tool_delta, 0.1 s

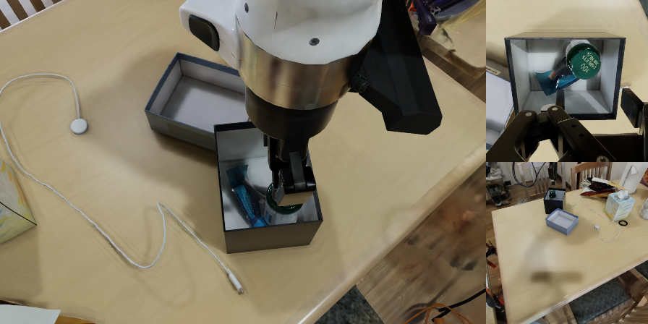R 41 393 197, 0 100 1, 12 1 -99, 60. Camera 567, 1 89 46, 100 -1 0

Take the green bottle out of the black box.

R504499501500500500501
